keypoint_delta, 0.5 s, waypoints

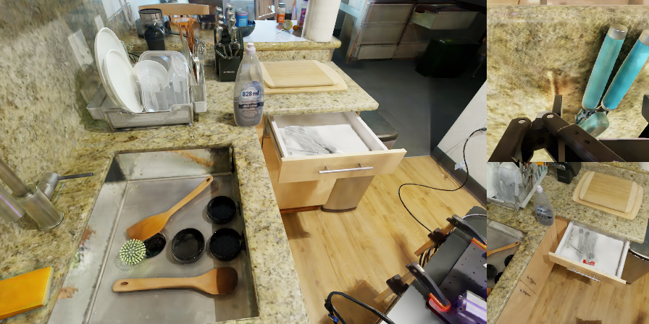R 107 436 -112, -44 88 -17, 18 -10 -98, 80. Camera 504, 1 68 73, 100 -2 0

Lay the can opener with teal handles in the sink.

R453553470495500500498496492
